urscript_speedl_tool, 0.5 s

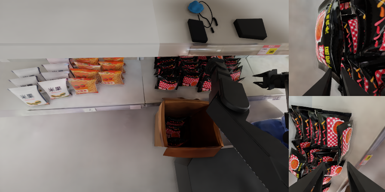R 739 635 387, -20 85 49, 34 53 -78, 40. L 474 644 502, 15 53 83, -12 85 -52, 17. Camera 820, 9 93 37, 100 -10 0

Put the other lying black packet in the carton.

speedl(in_tool([0.000, 0.000, 0.000, 0.00, 0.00, 0.00]), a=5) # right
rq_move(154) # right
speedl(in_tool([0.002, -0.005, -0.007, 0.00, 0.00, 0.00]), a=5) # left
rq_move(223) # left
